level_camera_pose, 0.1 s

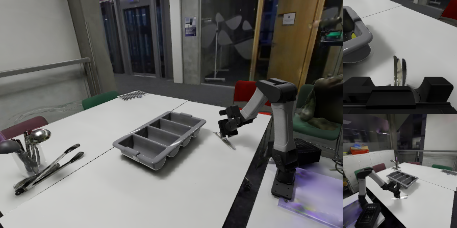R 302 620 994, -20 66 73, 97 1 26, 47. Camera 646, -2 41 91, 100 5 0
R576655499480566573597501526047

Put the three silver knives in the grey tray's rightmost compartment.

R576658499480567572596500527046
